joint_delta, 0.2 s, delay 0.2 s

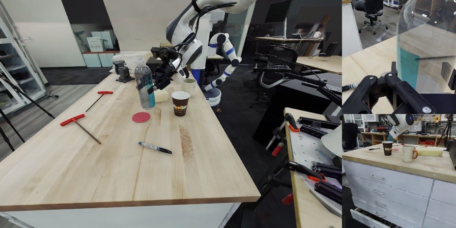R joints -8 48 8 -88 76 108 49, 699 213 159, 8 95 -29, 99 -10 -3, 66. Camera 329 550 364, 47 -68 -56, -83 -56 -1

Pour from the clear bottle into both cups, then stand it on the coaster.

R517681502742456453533460
